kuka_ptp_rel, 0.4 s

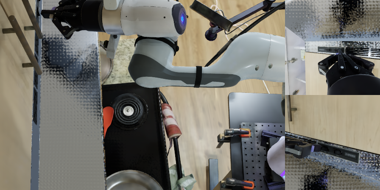R joints -7 12 -4 -79 -2 167 0, 801 -155 937, 94 -19 -27, 19 98 0, 0. Camera 544 424 1781, 1 -40 -92, -100 -3 0

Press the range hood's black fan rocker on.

PTP_REL {A1 -0.13, A2 1.13, A3 0.07, A4 1.46, A5 0.31, A6 -0.32, A7 -0.25}
GRIP(0.0)
